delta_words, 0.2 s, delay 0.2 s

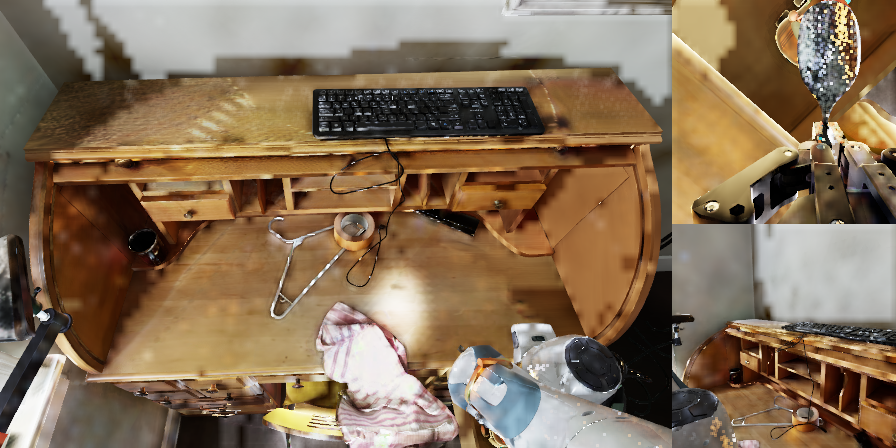R 363 820 153, 9 99 11, -72 14 -68, 7. Camera 1082, 0 82 57, 100 0 0

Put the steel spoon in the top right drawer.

R right 43 down 6 near 22 cw 3 close 7
